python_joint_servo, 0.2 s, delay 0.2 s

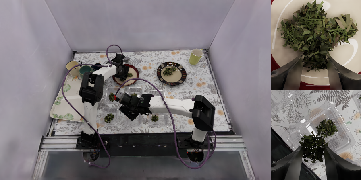R joints 70 101 78 -38 6 15, 148 73 102, 26 40 -88, 81 -58 -2, 35. L joints -19 126 93 -27 1 1, 478 145 23, 47 -17 -87, -34 -94 0, 38. Camera -183 28 944, 51 2 -86, 0 -100 -2
right.servo_j([1.220, 1.770, 1.355, -0.660, 0.100, 0.255])
right.gripper.move(0.035)
left.servo_j([-0.325, 2.197, 1.618, -0.471, 0.010, 0.021])
left.gripper.move(0.038)

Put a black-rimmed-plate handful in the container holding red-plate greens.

right.servo_j([1.222, 1.856, 1.236, -0.489, 0.142, 0.283])
right.gripper.move(0.032)
left.servo_j([-0.325, 2.197, 1.611, -0.471, 0.015, 0.026])
left.gripper.move(0.030)
